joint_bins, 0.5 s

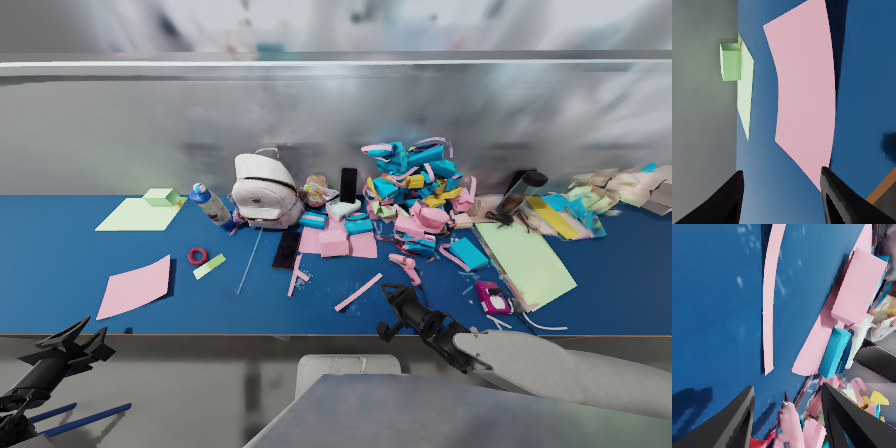R joints -11 -67 66 141 57 -37 31, 328 -94 72, 68 42 -60, 44 43 79, 44. L joints -38 11 61 -109 -43 -34 33, 233 705 89, 89 20 -41, -38 -16 -91, 49. Torso joints -380. Base. Head 0 54. Camera 159 58 648, 59 0 -81, 0 -100 0

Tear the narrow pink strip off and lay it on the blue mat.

134 128 122 129 131 129 128 129 128 128 128 128 128 128 128 142 128 128 128 128 128 128
